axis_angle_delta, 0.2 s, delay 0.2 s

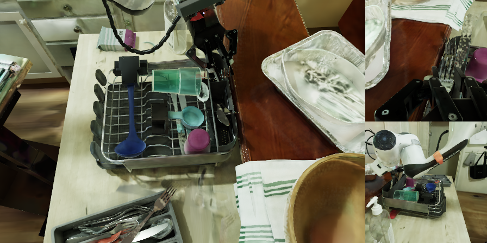R 824 192 238, 56 -60 -57, -79 -59 -15, 26. Camera 816 -223 752, -10 45 -89, 97 22 0

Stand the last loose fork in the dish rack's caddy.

position: 0.7 0.7 -1.2; rotation: 0.10 -0.92 0.38 1.9; gripper: 0.5
